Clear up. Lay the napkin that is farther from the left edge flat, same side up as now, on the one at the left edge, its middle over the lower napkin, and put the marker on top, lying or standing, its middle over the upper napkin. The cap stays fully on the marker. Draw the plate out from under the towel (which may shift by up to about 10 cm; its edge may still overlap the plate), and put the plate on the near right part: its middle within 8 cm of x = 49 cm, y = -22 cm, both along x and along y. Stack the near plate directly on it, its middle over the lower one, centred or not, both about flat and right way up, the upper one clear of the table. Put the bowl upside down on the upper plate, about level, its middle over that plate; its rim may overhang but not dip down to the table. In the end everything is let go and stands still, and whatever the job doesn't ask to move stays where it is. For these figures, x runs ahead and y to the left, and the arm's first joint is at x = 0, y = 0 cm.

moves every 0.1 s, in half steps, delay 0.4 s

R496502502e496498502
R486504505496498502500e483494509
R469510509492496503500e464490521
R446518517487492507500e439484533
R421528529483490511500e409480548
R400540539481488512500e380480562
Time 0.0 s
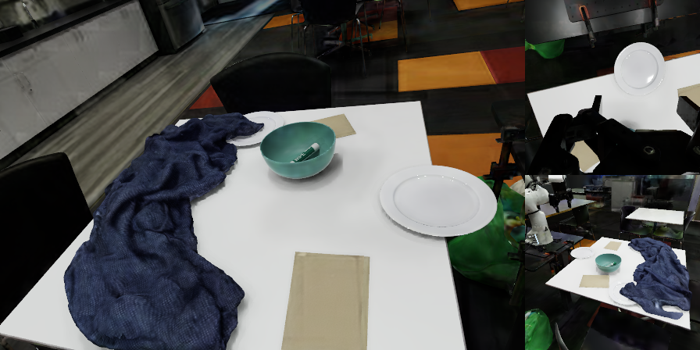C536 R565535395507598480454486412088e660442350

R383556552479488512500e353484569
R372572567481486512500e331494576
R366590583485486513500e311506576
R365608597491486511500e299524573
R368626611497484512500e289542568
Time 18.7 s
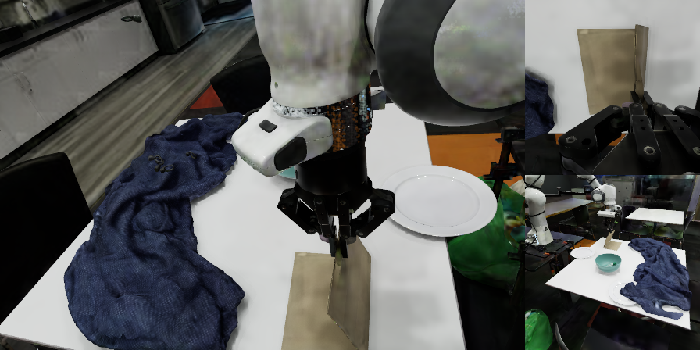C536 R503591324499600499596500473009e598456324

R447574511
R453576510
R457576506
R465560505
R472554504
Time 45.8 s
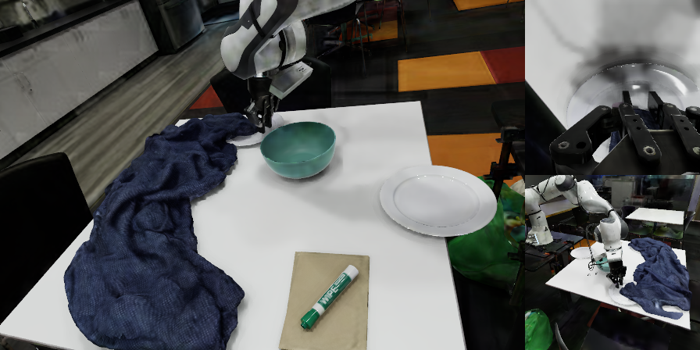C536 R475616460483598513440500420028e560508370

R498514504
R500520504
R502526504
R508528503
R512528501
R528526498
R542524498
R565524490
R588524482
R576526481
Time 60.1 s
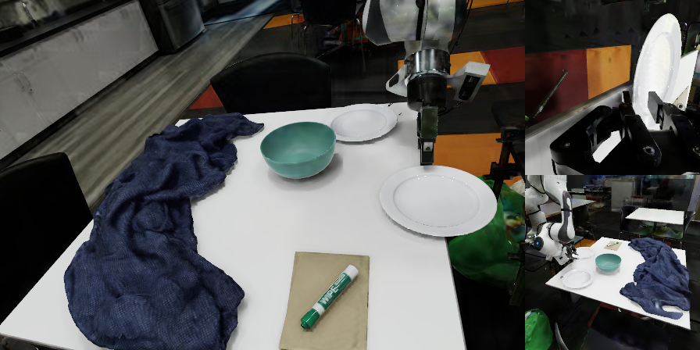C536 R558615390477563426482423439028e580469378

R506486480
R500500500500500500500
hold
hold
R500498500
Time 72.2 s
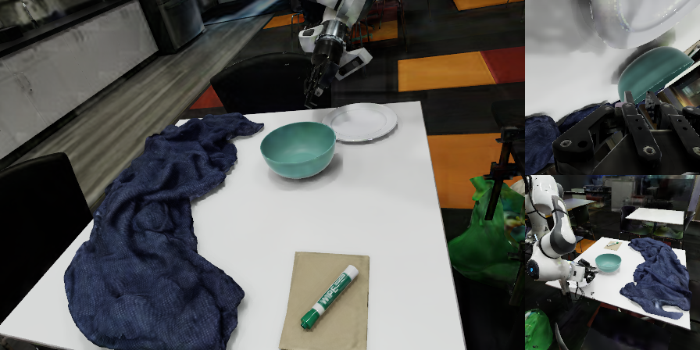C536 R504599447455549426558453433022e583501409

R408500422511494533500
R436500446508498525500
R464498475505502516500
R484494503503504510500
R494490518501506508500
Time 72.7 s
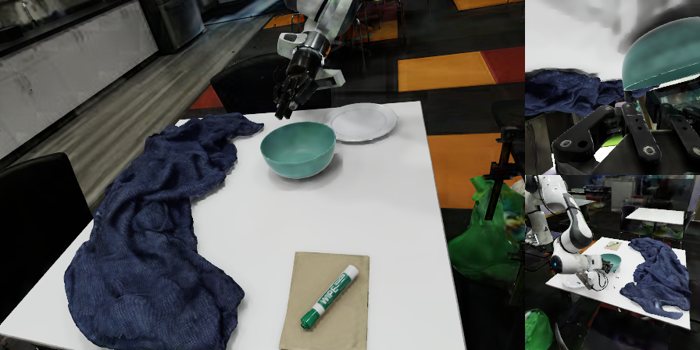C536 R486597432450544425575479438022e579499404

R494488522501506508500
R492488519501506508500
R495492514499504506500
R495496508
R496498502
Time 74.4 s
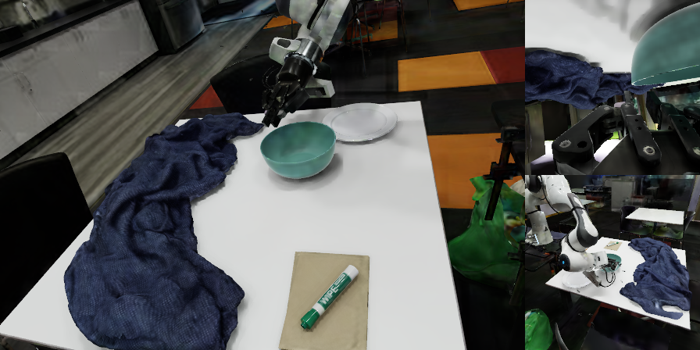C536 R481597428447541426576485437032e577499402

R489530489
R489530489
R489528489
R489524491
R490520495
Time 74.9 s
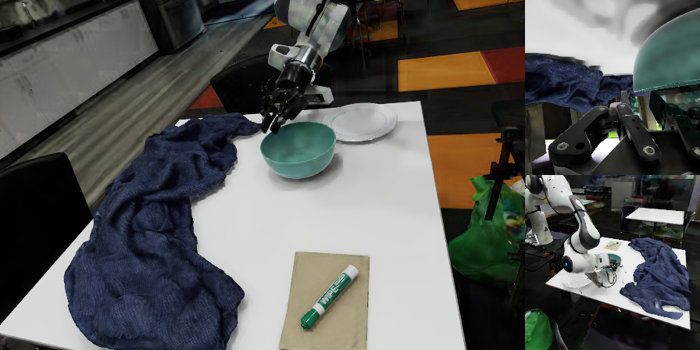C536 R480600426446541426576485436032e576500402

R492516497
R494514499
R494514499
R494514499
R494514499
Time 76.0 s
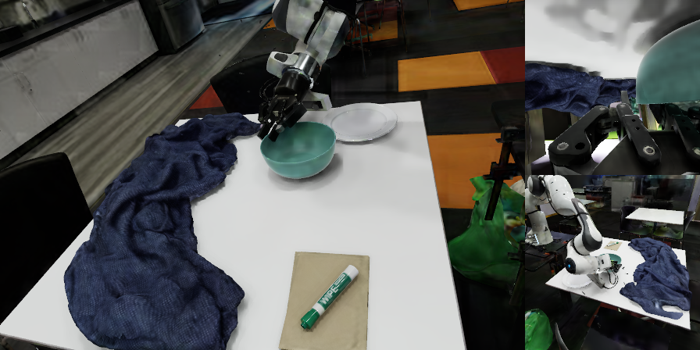C536 R478604424447541426576485437032e575502401

R502496498
R502496496
R502496496
R502496496
R502496496
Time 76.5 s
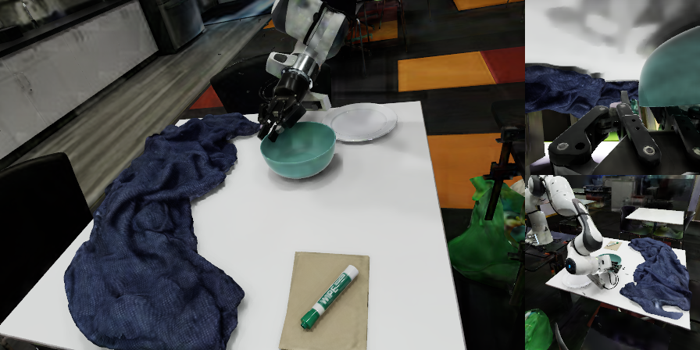C536 R478604424447542426576486437032e575503401

R502496496
R502496496
R502498498
R502498498
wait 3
R502498500500502500468
R502498500500502500468
R502498500500502500470
R502498500502500500481
R502496500502500500491
R502498500502500500495
R502498500502500500495
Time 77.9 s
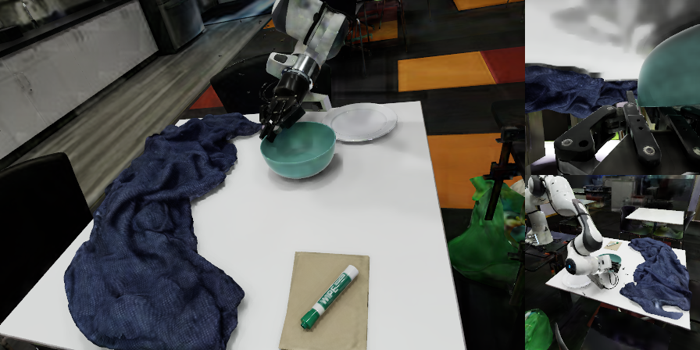C536 R478604424447541426576485437009e575503401

R500498500502500500495
hold
hold
hold
hold
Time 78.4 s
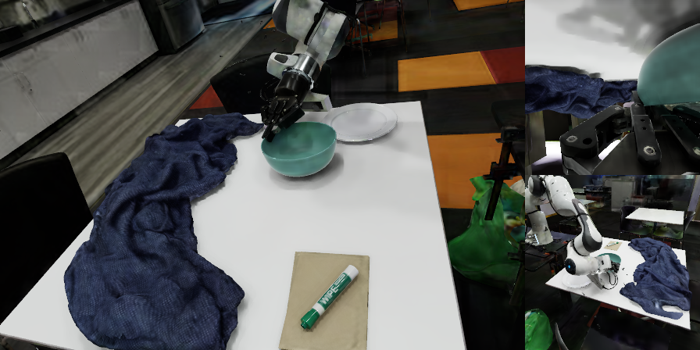C536 R478604424446541426576485436006e575503401

hold
hold
hold
hold
R504468500493504493495
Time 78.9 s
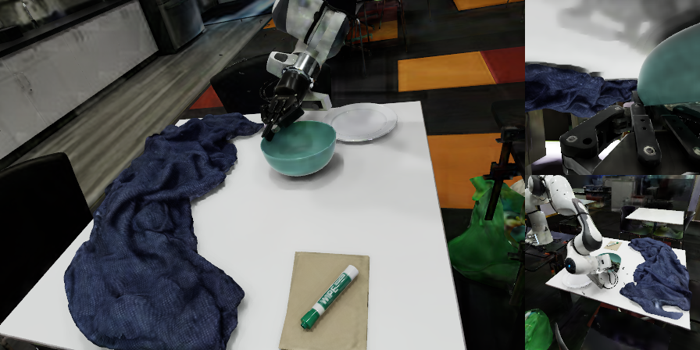C536 R478603424446542427576485436006e575502401

R506436501485508485495
R524422502471514469495
R544418502458520456495
R572434500447522445495
R592452500441524439495
R602464501437526436495
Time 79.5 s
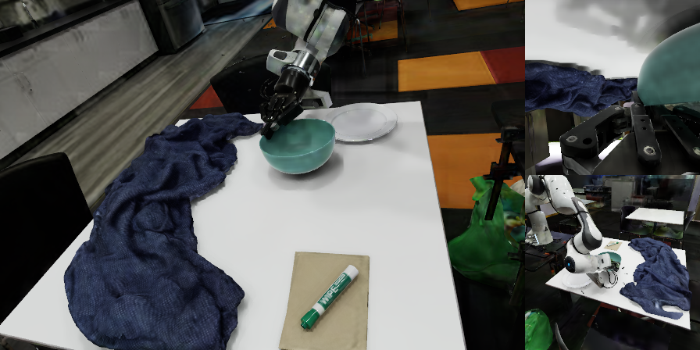C536 R478599425446541427572479434006e576499401

R604470503435526436495
R604472503435526434495
R600474501435524434495
R598476501436520432495
R596480500436518430495
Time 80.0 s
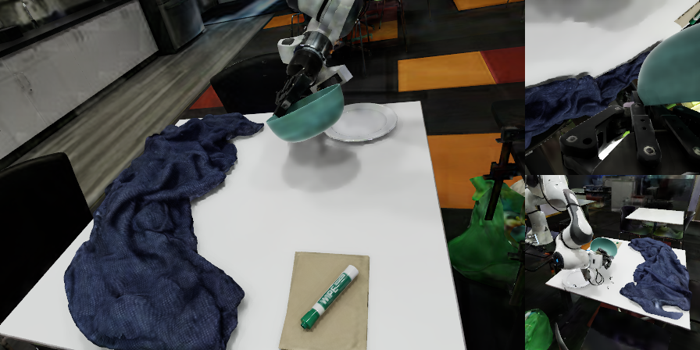C536 R491591427446536424546437438006e580492402

R594484502436516428495
R592488504436514428495
R592488504436514428495
R592492506436512428495
R592498508434512428495
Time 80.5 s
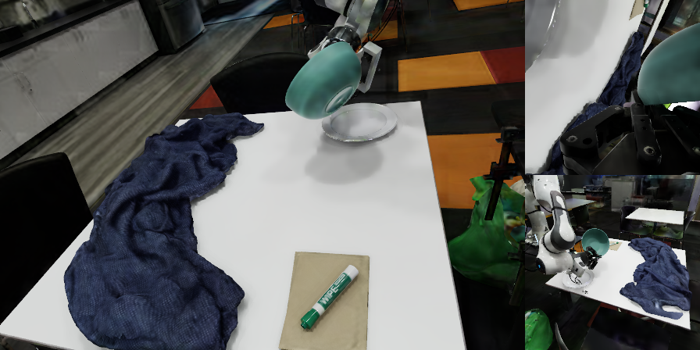C536 R509590428447528420505407464006e584489405

R592504508434512428495
R591512510436510426495
R591518510436506426495
R589522510436502424495
R587526510436500424495
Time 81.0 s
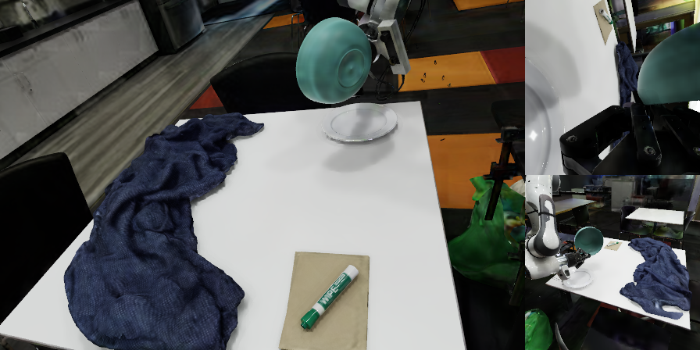C536 R525588429448520417462408502006e587490409

R585530511438498424495
R585532513438496424495
R579538515438496426495
R573540516438494428495
R555556515447492437495
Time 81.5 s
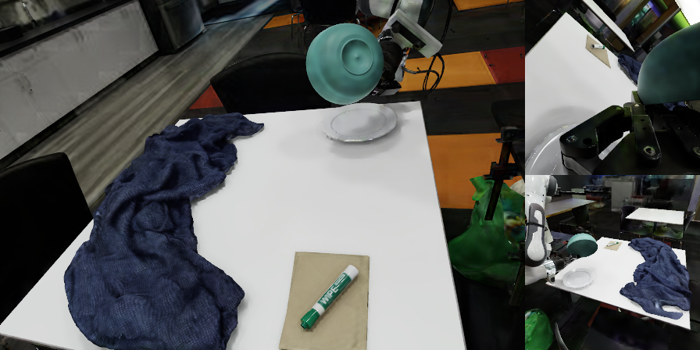C536 R541592430449512415428440534006e590495414

R539570511454490448495
R523568508467490463495
R514558505476490476495
R505544506481490486495
R501534510485492493495
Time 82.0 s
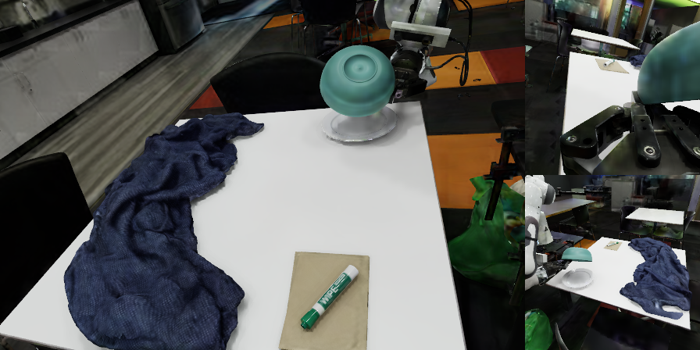C536 R553599431450505413414486549006e592504418

R499520512488494497495
R501510512488496499495
R501502510488496501495
R501500510490498499495
R499502508490498499495
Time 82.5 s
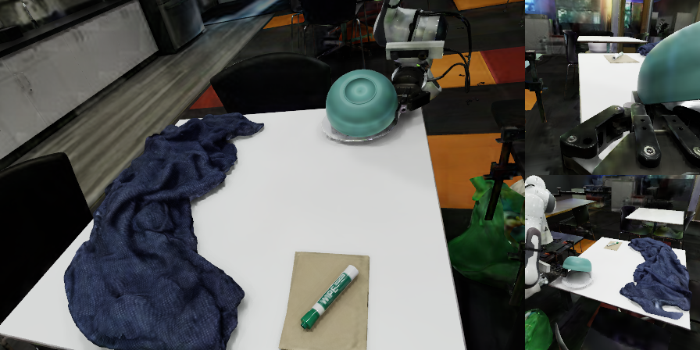C536 R554609430454505412411498546006e592513420

R499502508490498499495
R499502508490498501495
R497502508494498501495
R497500508
R495500506
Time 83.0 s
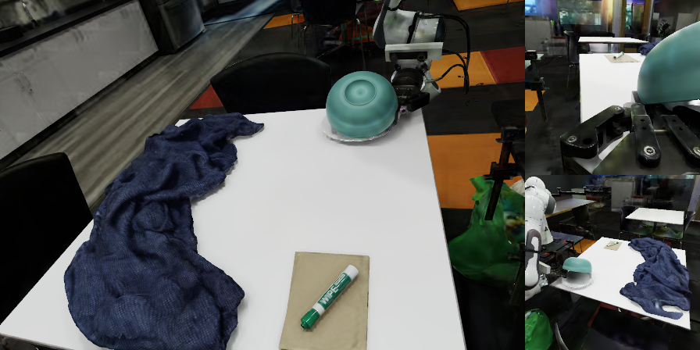C536 R555609431454503411411500546006e593515421

R494498503
R494498501
hold
hold
hold
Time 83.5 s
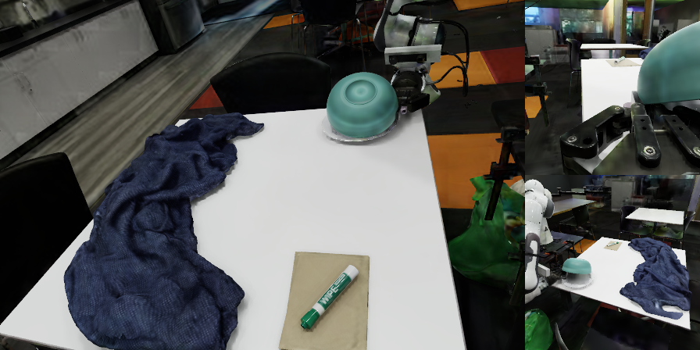C536 R555609432455500411411500545006e595519422

hold
hold
R500500496
R500500496
hold
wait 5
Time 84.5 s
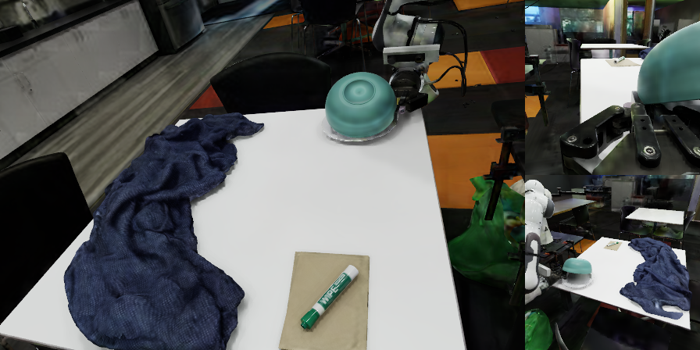C536 R554609432455500411411500545006e594519422

R500498502502500500514
R500498500502500500509
R500498500502500500508
hold
hold
hold
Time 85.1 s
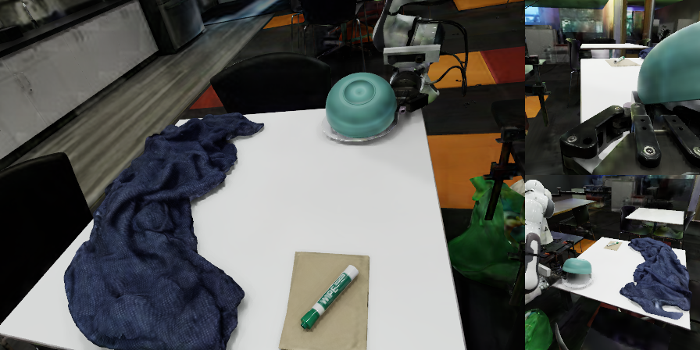C536 R554609432455500411411501545015e594518422

R502504498
R502504500
hold
hold
hold
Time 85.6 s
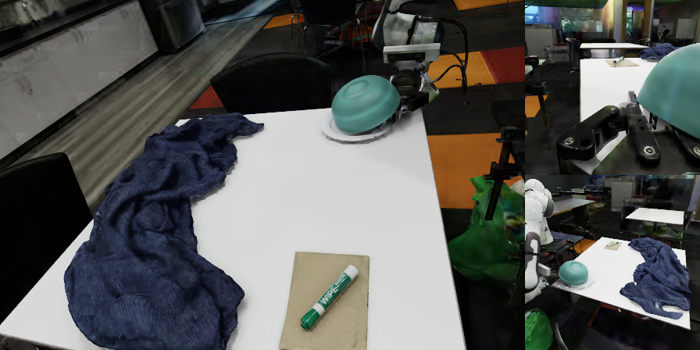C536 R554609432455500411411500545014e594518422

R502502500503500484500
R502502500507502468500
R502500500510504455500
R498494498511506449500
R498490496509506445500
R501490494507508444500
R506492495501512444500
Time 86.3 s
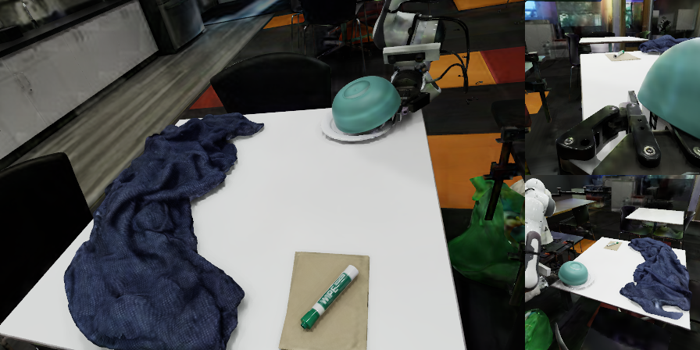C536 R555611432455508411412508546014e592515420

R512494495497516444500
R516496497493518445500
R518496498493520445500
R518496500493520445500
R516496499493520445500
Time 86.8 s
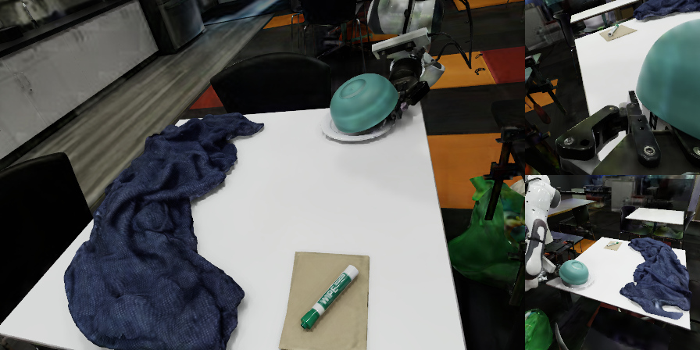C536 R556610433457528414420533551014e585504413

R514494499493520445500
R512494501491520445500
R520494502492516459500
R528494504494510473500
R532494505495506484500
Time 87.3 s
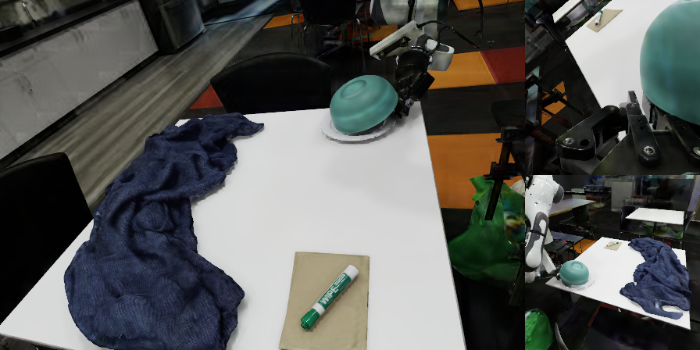C536 R560610433458539418442558558014e582499408

R526494504495502490500
R522494504497500492500
R518492504497500494500
R520492506495500494500
R522492506495500494500
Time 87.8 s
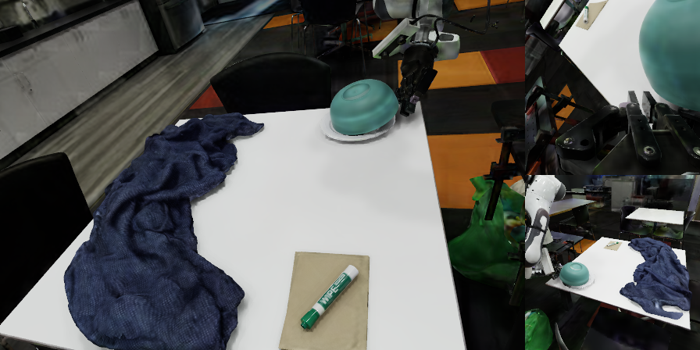C536 R564610434459544421457567560014e581496405

R524492506495500494500
R520492506494500495500
R514492505494500495500
R510492503494498497500
R506492503494498497500
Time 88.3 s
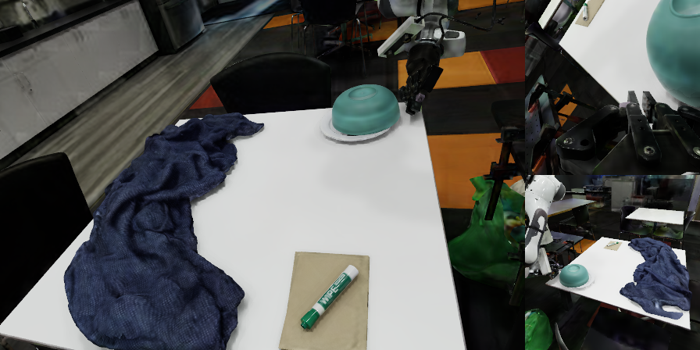C536 R567610434459545421458568560014e581496405

R504492502494498497500
R504492502494498497500
R502490502
R498492504
R496492504
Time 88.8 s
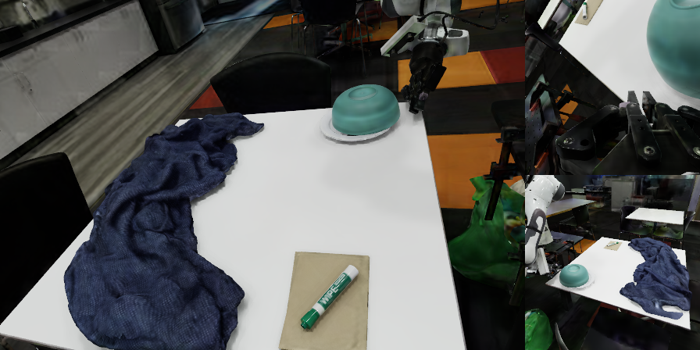C536 R569610435459545421459569560014e582496406

R496496502
hold
hold
hold
hold
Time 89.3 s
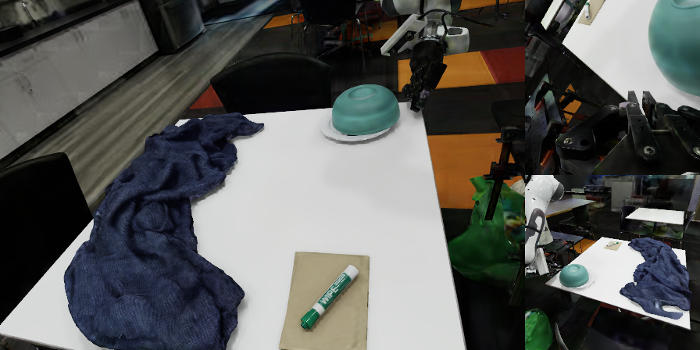C536 R569609435460544420460570559014e582495407

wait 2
R514488497502500500540
R526474496502500500540
R537460495502500500540
R543450494502500500540
R531458493502502502540
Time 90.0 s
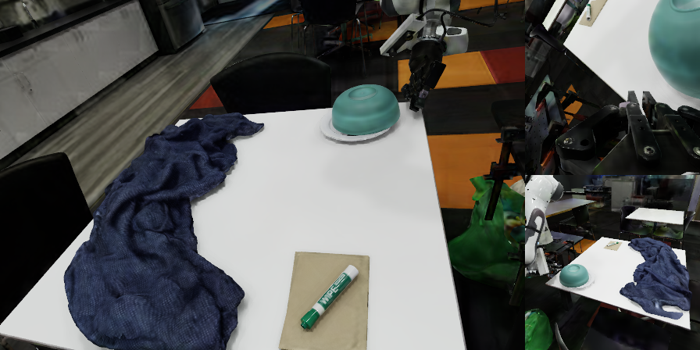C536 R569608435460544419459570558016e583495407

R519472492504502504540
R507486491504500504533
R505494488504498504523
R503498490504498502513
R503498490
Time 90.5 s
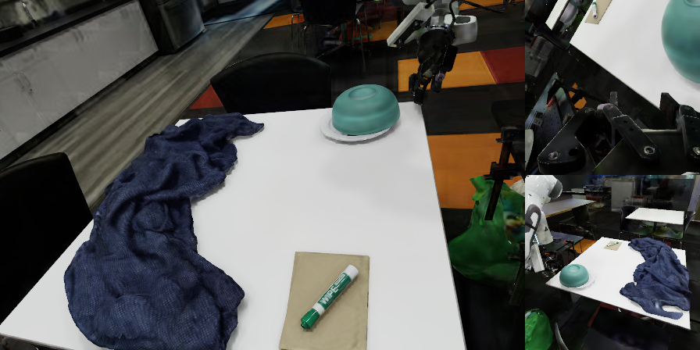C536 R574602436460544419461572558065e584492407

R503498492
R502498496
hold
hold
R500504504
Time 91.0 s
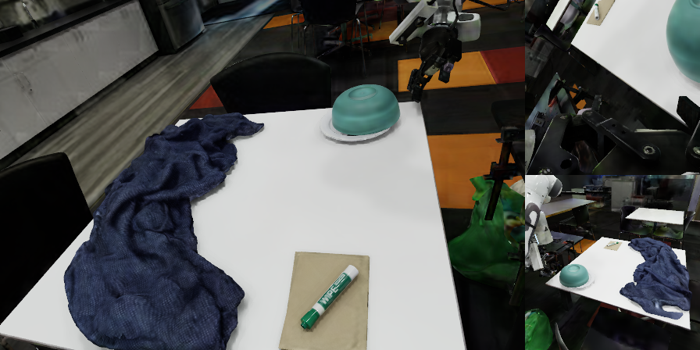C536 R575602434460543419460571558088e584491406

R500504504
R500506504
R500506504
R498504502
R498504502
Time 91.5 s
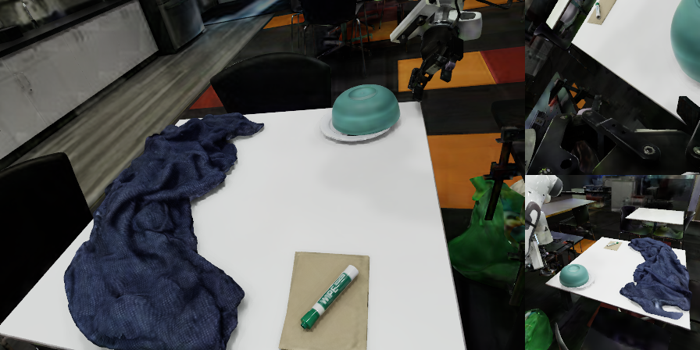C536 R575601434460544419459570558088e584490405

hold
hold
hold
hold
hold
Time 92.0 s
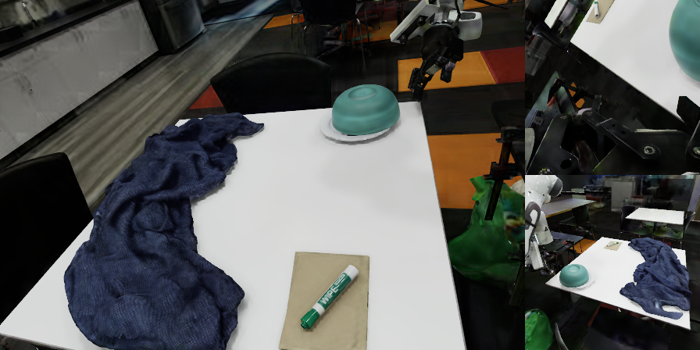C536 R575601434460545420460570559088e584490405

hold
hold
hold
hold
hold
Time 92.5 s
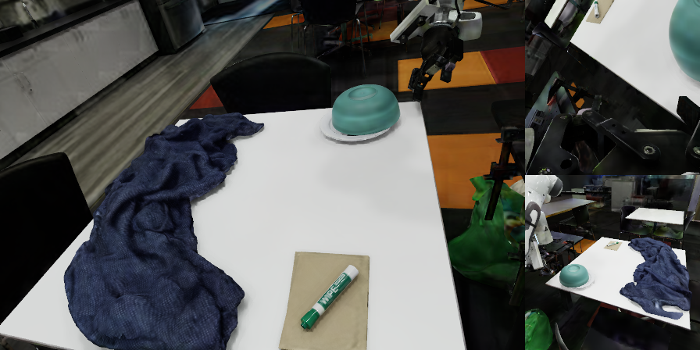C536 R575602434460545420460570559088e584490405

hold
hold
hold
hold
hold
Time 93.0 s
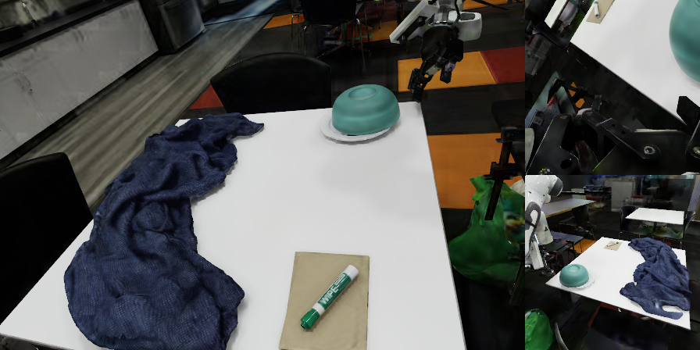C536 R575602434461545420459570559088e584490405

done
